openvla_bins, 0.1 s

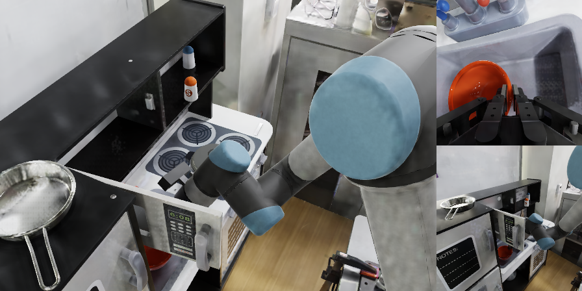R -130 204 914, -55 64 53, 43 -33 84, 8. Camera 772, 0 -72 -70

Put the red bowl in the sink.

128 128 129 127 128 127 103
